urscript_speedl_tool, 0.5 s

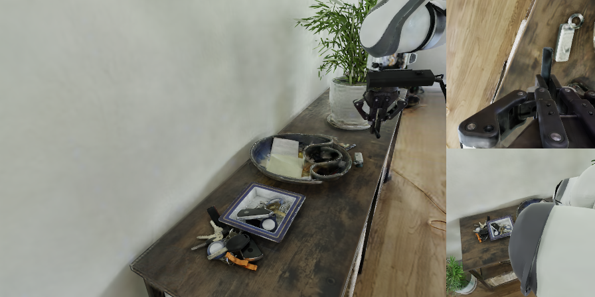R 401 334 722, 1 100 0, -98 0 22, 10. Camera 427, -4 45 89, 100 8 0

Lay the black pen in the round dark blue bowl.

speedl(in_tool([0.015, 0.129, 0.002, 0.00, 0.01, 0.14]), a=5)
rq_move(255)
